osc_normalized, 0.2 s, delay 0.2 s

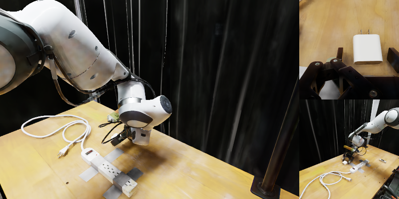R 667 81 17, -10 70 -71, 99 13 -1, 73. Camera 277 -422 515, 71 56 -43, 62 -78 -1

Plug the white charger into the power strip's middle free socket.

[0.003, -0.002, 0.002, 0.000, 0.000, 0.000, -0.66]
